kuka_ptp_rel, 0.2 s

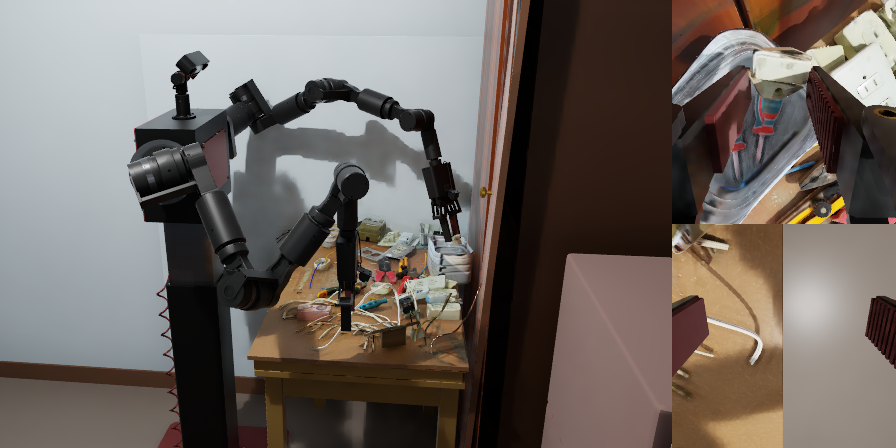R joints -70 61 126 -112 44 142 16, 443 -436 113, 1 0 -100, -1 -100 0, 86. L joints -33 91 -113 36 0 58 5, 716 50 153, 26 -27 -93, -65 -76 4, 34. Camera 551 -1776 847, -10 93 -34, 99 10 0

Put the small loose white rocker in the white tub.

L: PTP_REL {A1 1.24, A2 -0.13, A3 1.70, A4 -2.48, A5 -1.57, A6 0.84, A7 -0.88}
L: GRIP(0.0)
